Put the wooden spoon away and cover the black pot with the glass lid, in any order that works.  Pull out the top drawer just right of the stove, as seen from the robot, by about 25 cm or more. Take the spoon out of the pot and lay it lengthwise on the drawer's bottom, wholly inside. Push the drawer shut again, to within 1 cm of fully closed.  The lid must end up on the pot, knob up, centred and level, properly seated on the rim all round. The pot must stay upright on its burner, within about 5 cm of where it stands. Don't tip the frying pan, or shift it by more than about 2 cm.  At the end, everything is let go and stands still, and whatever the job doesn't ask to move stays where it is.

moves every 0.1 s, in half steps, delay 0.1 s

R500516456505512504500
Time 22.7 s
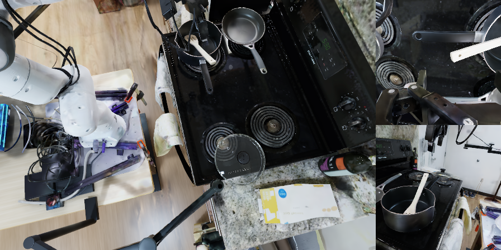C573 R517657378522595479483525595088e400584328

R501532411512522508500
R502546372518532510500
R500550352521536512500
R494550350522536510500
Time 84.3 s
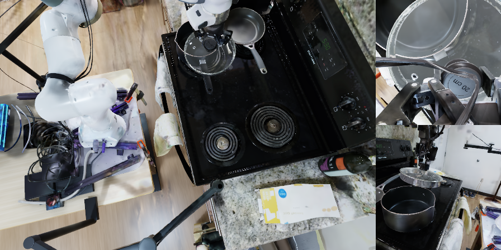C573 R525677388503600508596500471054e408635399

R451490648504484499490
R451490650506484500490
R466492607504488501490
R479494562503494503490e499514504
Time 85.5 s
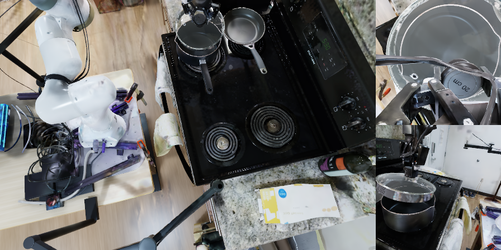C573 R516676414502599512598500480054e400640400

hold
hold
hold
hold
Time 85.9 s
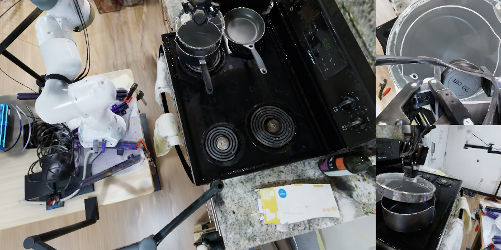C573 R516676415502599512598500480054e400640400

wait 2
R500510500
R501518503499500502490
R502528505
R504538506497500503490
R504542506
R507540504
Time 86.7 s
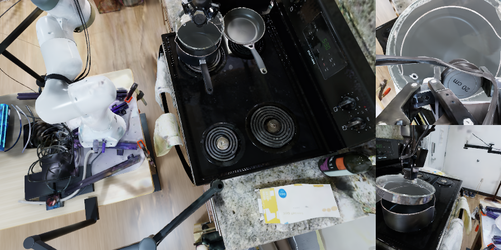C573 R516679416502599511598501481054e400641401

R508534503
R506528502
R505520498
R506516494
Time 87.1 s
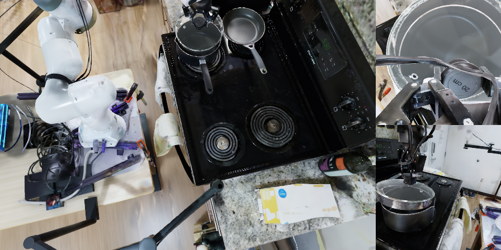C573 R516683416500599510598502481054e401643401

R505512491
R504512489
R503510486
R501510484
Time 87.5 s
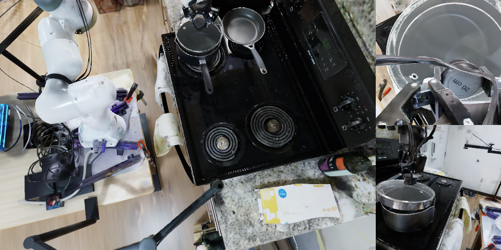C573 R516683415500599510598502480054e400644401

R500508481e489486494
R501508479e489484494
R498508480494496500490
R498508480487496502490
